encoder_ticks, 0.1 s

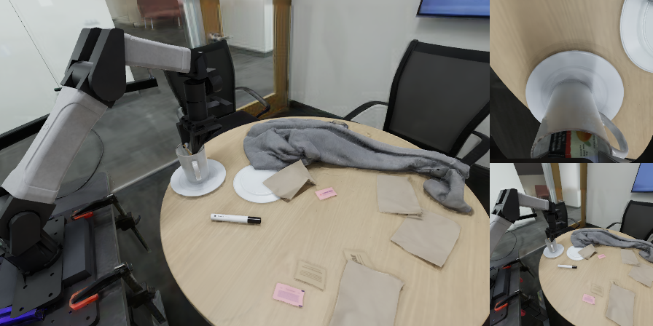R joints 28 146 124 -74 -2 18, 363 215 130, -11 -2 -99, 18 -98 0, 55. Camera 239 -413 535, 35 70 -62, 86 -50 -8
2367,3710,3455,1209,2026,2251,55

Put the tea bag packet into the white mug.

2368,3707,3454,1208,2026,2252,68
